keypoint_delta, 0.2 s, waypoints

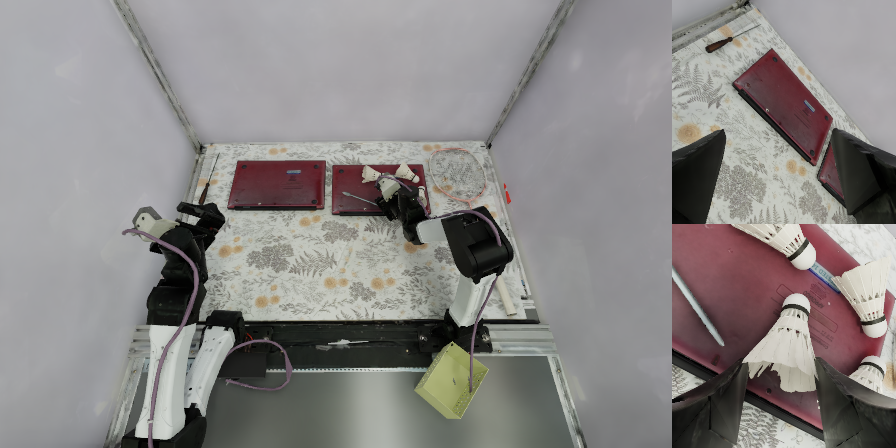R 177 926 631, -25 46 85, 80 -41 45, 52. L -337 668 406, -37 22 90, 66 -61 43, 87. Camera 982, -2 86 50, 100 2 0

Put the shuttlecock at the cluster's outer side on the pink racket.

R504467496507498504497503497 L500500500
